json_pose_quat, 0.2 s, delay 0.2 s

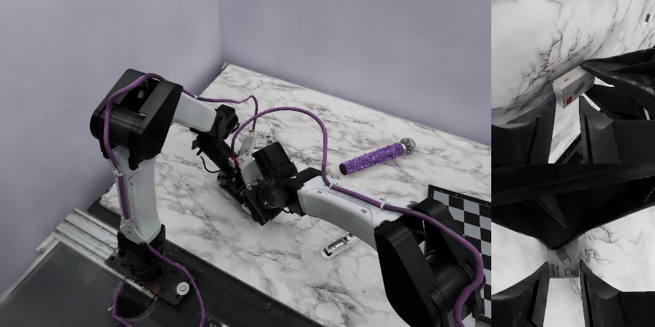R 249 152 26, 16 53 -83, 96 -28 0, 32. L 263 197 32, 1 -72 -69, -19 -68 71, 25. Camera -111 -6 726, 54 29 -79, 47 -88 -1
{"right": {"position": [0.249, 0.152, 0.026], "rotation": [0.174, -0.767, -0.573, -0.232], "gripper": 0.032}, "left": {"position": [0.263, 0.197, 0.032], "rotation": [0.390, 0.916, -0.085, 0.040], "gripper": 0.025}}

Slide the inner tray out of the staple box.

{"right": {"position": [0.249, 0.156, 0.022], "rotation": [0.173, -0.767, -0.574, -0.229], "gripper": 0.027}, "left": {"gripper": 0.026}}
